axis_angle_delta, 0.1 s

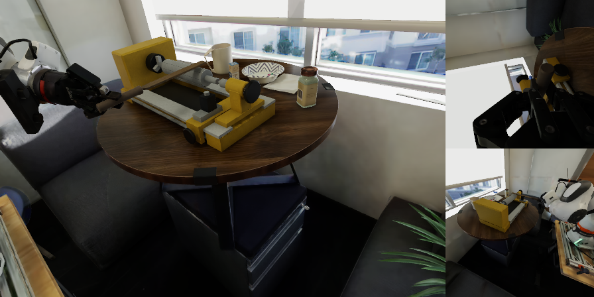R 406 -58 150, 50 -84 -22, 1 26 -97, 20. Camera 218 -588 370, 54 59 -60, 67 -73 -11

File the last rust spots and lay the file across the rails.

position: -0.6 0.2 -1.3; rotation: 0.95 0.07 -0.30 1.0; gripper: 0.0
